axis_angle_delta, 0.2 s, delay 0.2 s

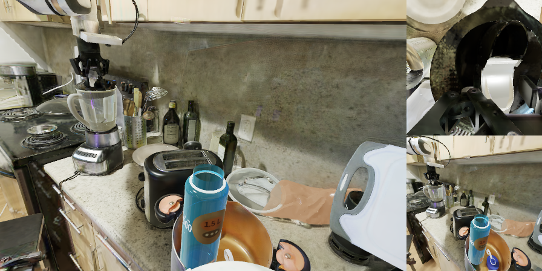R 414 488 502, 3 -6 -100, -90 -44 0, 50. Camera 367 -413 658, 50 77 -39, 86 -51 9

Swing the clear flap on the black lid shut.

position: 0.0 0.3 0.1; rotation: 0.79 0.22 0.57 1.4; gripper: 0.0
